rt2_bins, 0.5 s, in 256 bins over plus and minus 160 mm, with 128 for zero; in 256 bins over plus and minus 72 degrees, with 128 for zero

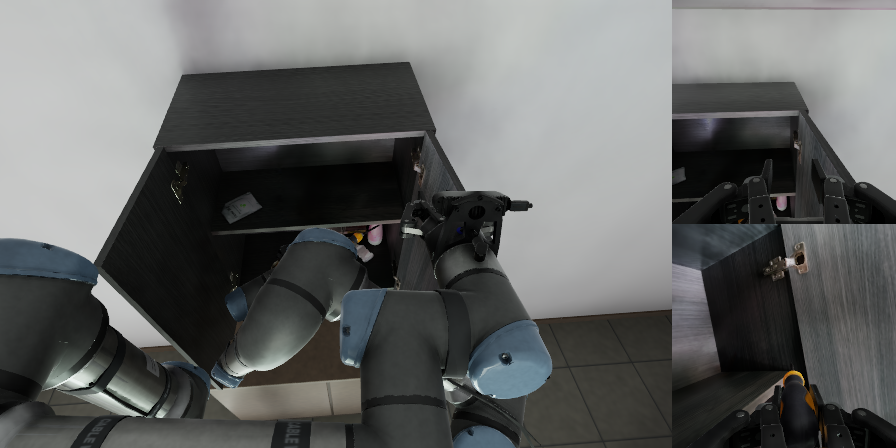R 512 -86 381, 47 -88 8, -87 -47 -17, 31. L 350 -230 722, 96 -6 -29, -6 -100 0, 42. Camera -44 -53 1156, 63 -2 -78, -6 -100 -3

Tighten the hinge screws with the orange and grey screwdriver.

0 133 183 58 124 137 162 217 168 207 129 128 129 112 147
